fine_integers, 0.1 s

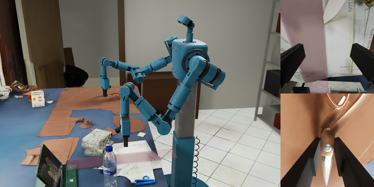R 594 -388 63, -1 0 -100, -33 94 1, 20. L 466 437 81, 2 4 -100, 2 -100 -4, 72. Camera 525 1776 858, -10 -93 -34, -99 11 0
59371,-38820,6271,5292,-30918,-92,2024,46623,43656,8097,-31014,-377,-244,7200

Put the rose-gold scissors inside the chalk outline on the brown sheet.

61143,-44087,6328,3297,-31196,-87,728,46623,43663,8097,-31017,-357,-243,7200
